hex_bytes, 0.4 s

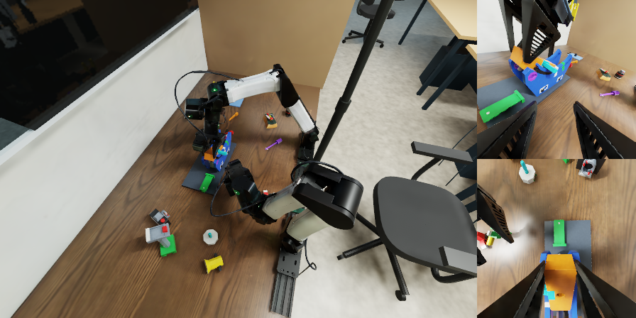R -116 638 525, -13 90 -41, -95 0 31, 41. L -15 666 464, -28 26 92, 92 -20 34, 52. Camera 782, 0 79 62, 100 0 0

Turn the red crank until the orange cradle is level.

7ED7F57E47F97F480072E80080080080080080073B
